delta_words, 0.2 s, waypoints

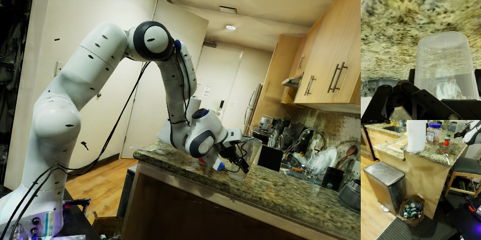R 345 284 972, 73 57 39, -45 -2 89, 82. Camera 341, 4 15 99, 97 -26 0

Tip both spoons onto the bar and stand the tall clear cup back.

R right 3 down 3 away 4 tipnear 1 ccw 1 tipright 2 close 39
